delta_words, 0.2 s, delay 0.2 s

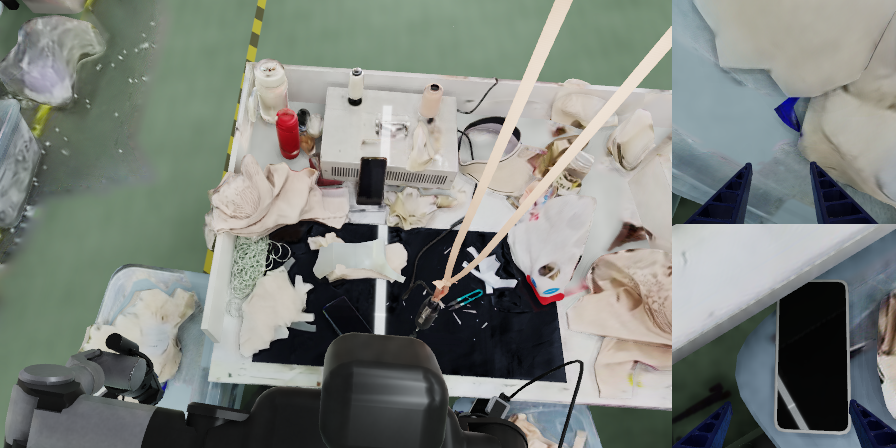R 376 1353 90, 24 88 42, 84 3 -55, 77. L -446 1353 180, 0 100 0, -52 0 85, 42. Camera 1307, 1 90 43, 100 -1 0

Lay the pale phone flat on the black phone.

R right 1 down 16 away 4 cw 1 tipright 1 open 1 L left 10 down 14 near 1 ccw 1 close 1
